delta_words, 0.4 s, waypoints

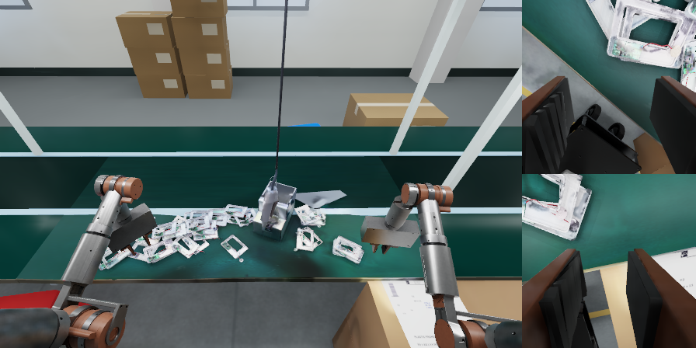R 401 737 464, 8 99 7, 98 -6 -18, 23. L -404 734 468, 0 100 0, 71 0 71, 44. Base. Camera 865, 0 66 75, 100 0 0

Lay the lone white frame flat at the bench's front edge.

R right 0 close 1 L right 0 open 1 B519498500
